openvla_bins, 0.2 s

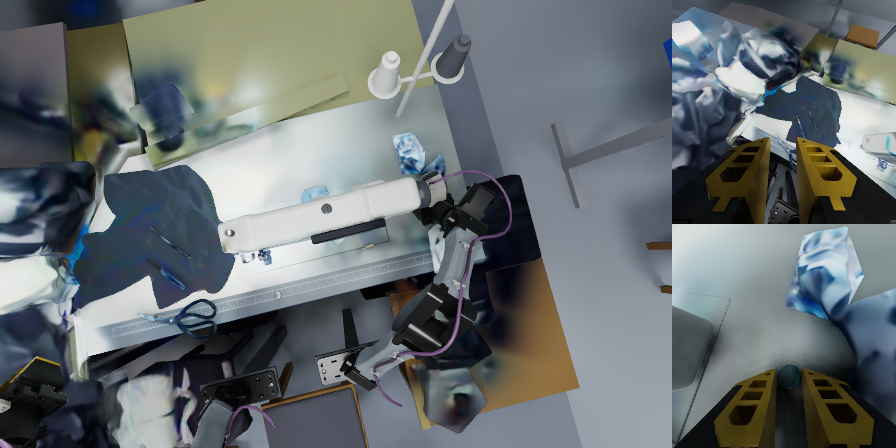R 230 -73 946, -39 -44 81, 88 -44 18, 20. L -484 230 536, -45 -50 74, 78 -63 4, 22. Camera 952, 0 -8 -100

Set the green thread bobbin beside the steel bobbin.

129 129 126 128 128 127 0 128 128 128 128 128 128 60
